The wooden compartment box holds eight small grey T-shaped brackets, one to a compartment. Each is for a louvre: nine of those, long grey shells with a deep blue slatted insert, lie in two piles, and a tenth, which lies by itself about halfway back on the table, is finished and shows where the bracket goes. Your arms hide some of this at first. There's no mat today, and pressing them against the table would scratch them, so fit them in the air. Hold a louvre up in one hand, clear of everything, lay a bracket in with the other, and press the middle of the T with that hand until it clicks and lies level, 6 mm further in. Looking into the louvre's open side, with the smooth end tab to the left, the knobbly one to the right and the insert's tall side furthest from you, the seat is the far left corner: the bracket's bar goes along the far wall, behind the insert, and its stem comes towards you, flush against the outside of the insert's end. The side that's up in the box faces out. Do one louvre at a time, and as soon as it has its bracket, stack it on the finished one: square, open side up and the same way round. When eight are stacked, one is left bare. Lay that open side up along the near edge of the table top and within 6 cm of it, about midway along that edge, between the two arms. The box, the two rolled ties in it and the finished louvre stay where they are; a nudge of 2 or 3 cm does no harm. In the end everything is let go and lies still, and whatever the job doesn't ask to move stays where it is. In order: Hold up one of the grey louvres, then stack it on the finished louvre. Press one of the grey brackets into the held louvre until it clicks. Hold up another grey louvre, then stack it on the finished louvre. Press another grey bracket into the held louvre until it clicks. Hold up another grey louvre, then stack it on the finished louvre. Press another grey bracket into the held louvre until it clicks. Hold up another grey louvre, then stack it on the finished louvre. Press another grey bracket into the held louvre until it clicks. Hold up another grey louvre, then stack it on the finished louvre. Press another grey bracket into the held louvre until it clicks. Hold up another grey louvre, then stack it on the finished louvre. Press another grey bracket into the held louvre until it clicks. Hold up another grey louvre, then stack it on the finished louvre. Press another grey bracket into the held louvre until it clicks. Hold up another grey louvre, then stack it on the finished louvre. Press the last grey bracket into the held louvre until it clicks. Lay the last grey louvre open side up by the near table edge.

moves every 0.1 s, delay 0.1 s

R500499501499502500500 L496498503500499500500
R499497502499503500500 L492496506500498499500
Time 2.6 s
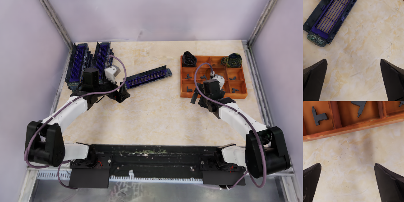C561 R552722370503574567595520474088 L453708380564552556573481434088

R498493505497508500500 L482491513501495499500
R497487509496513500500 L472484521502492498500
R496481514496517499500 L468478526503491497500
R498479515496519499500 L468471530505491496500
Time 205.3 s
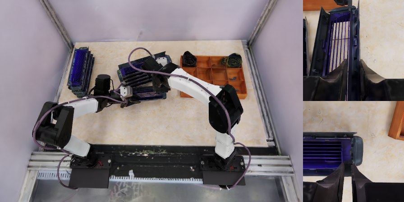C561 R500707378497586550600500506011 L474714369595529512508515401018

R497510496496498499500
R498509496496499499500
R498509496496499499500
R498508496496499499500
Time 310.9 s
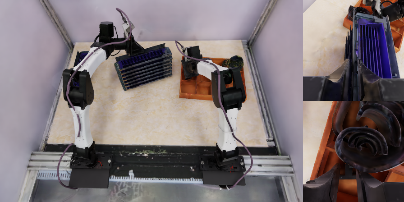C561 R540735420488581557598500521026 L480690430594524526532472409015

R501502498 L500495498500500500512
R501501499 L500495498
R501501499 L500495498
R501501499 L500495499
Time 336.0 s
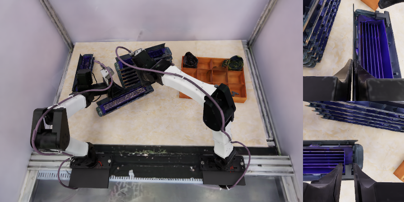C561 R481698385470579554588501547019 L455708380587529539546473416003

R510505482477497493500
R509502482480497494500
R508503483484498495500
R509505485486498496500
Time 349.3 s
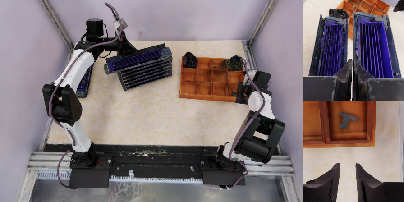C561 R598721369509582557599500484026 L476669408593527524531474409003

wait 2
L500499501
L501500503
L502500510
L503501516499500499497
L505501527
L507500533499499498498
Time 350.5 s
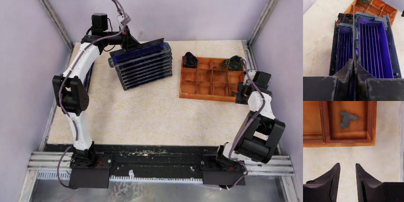C561 R598721369509582557599500484026 L479672422593525525531473409003

L504509521498499498497
L503510517
L501510510
L501509508
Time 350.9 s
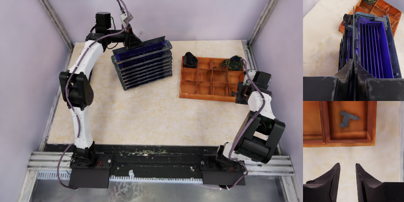C561 R598721369509582557599500484026 L480677428593526525532470410003

L500509506
L500512505
L500508504
L499506504
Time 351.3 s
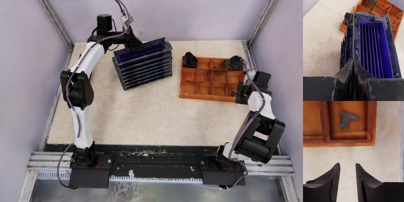C561 R598721369509582557599500484026 L481680428594525525532470410003

L499507504
L499508503
L499506503
L499502503
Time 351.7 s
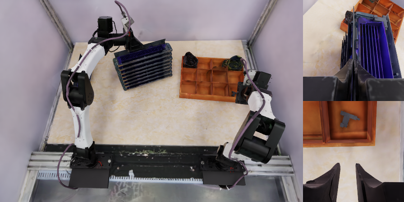C561 R598721369509582557599500484026 L481683429594525525532470410003

L499499504
L499498503
L499498503
L499499503
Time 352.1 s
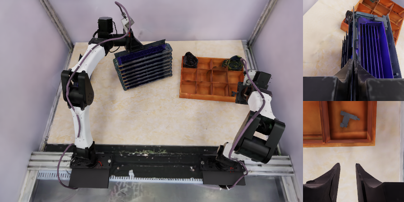C561 R598721369509582557599500484026 L481683429594525525532471410003

L499499502
hold
hold
hold
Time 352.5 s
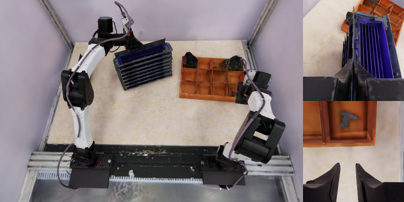C561 R598721369509582557599500484026 L481683429594524526532471410003

R500503500
R500505501
R501511503499500501500
R502515505498500501500
R502521508497499502500 L500499500
R503523510497499502500 L500500500
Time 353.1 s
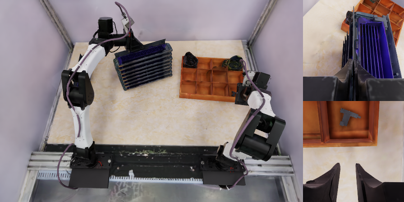C561 R598725368507584554599502484026 L481684429594524525532471410003

R503518513500499501500 L501501499
R503511516503499501500 L501502499
R504502518506498500500 L501502499
R503498519507498500500 L500503499
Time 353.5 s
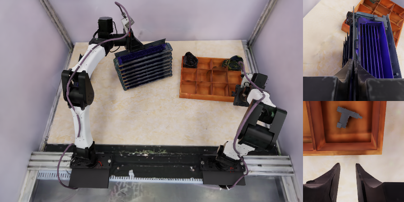C561 R599731370506586551599503484026 L481683430594524526532472410003

R502497519508498500500 L500502499499500500514
R501496519508498500500 L500500498499500500507
R501496519508497500500 L500499498499500500523
R500497519508497501500 L499499498499500501514
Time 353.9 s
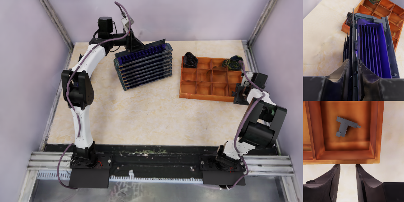C561 R600731373506584555599502485026 L481683430594524526532472410014

R500498518507497501500 L499500499499500501512
R500497519508497501500
R500493517508498500500 L499496498
R500491514507498500500 L499494498
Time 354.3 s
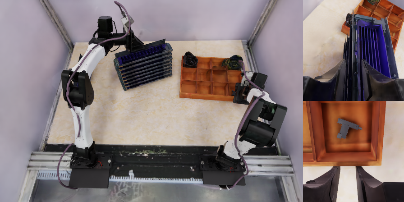C561 R600731375505583556599503486026 L481682430594523526532472409027

R499485509507498499500 L499488498
R499480506507499498500 L499485498
R499469506510499497500 L496486497497500501500
R499460505512499496500 L493491497496499502500
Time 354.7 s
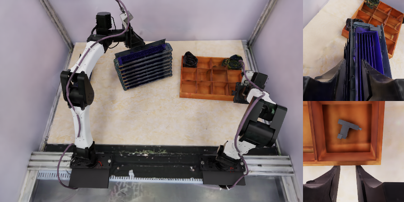C561 R600730375506581558599503486026 L481675430594522526532474409027

R498453504514499495500 L485497498496497503500
R497450503515498494500 L478499499497495503500
R496465501511498496500 L479502500497495503500
R496470500509498497500 L470498501500492503515
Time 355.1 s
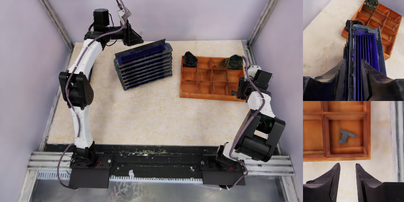C561 R600716377512572569599498486026 L478672431593522528533473410027

R496473500508498498500 L463494499502490504515
R495476500507498499500 L454493499504488505511
R495475501507499499500 L447487501508485506500
R496479502506499499500 L452486502509486506500
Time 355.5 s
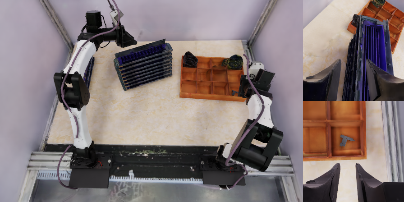C561 R600708376514565574599495486026 L466673432590525536542472414041

R497483503503500500500 L454491502509485507500
R498483505 L455495504510485507500
R499483506502501502500 L458500503508485508500
R500479510501502503500 L454502505509483508500
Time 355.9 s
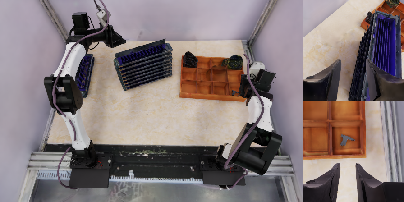C561 R600707375514566574599495486026 L455672432585526546552476418041

R500479512499504504500 L452503505510482509500
R500482512497504504500 L457503504509484508500
R498488512493505506500 L455503505509482509500
R498492511490506508500 L454505506510481509500
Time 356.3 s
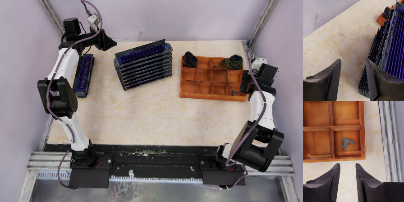C561 R600703378513567573599498483026 L443676433576528558564481426041

R499493510491506508500 L460506503508483508500
R499494510489507509500 L458508504509482509500
R498495510486509510500 L456509505509480509500
R497494510488508509500 L462507503508482509500
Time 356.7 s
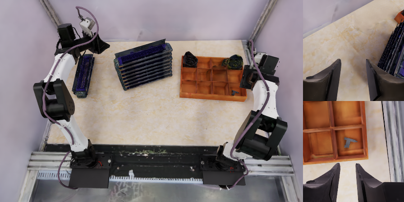C561 R600702381511576564598504478026 L432680433566529570575486435041

R496496509487508510500 L459509503508481509500
R495498505485508511500 L457508503508480510500
R497496506487507509500 L463507501507482509500
R496498506488507509500 L460509501507480510500
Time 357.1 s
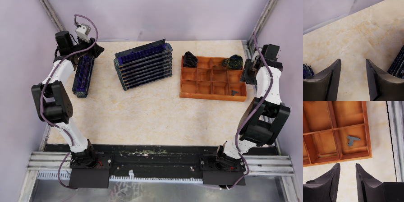C561 R601702385508584554595510471026 L422687434553531579584492447041

R494500502487507509500 L458511501507479511500
R495498502490506507500 L464508500507482509500
R495500504491505506500 L460510499506480510500
R495503502491505506500 L458512498507478511500
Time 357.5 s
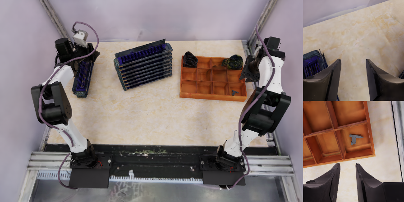C561 R601703387504590543592514463026 L413694434538532587592498461041

R495501502493503504500 L464509497506481510500
R496503503495503503500 L462512496505480511500
R496505502496502503500 L459511497506479511500
R497502503497502502500 L465508496505482510500
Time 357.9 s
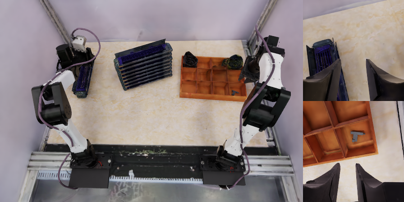C561 R600705388501593538590515460026 L406700433524533591596503474041

R498509504 L465514495504482510500
R498514504 L466515496503482510500
R498512504 L471514496503485509500
R498519503 L475516496501487508500
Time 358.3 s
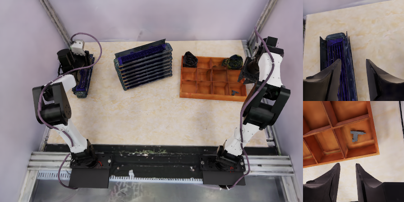C561 R600708387500594535590515459026 L400704432511532594599508486041

R498521505 L479516496501490507500
R499523505 L481517496500491507500
R499521506 L483518495499492506500
R500517508 L484516495499493506500
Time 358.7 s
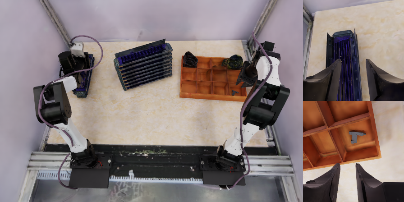C561 R600714386500594534590516459026 L397707432504530595599511493041

R500513508 L486514495499493505500
R499511507 L487513495499494505500
R499511505 L488514495499495505500
R498512504 L489515494498495504500
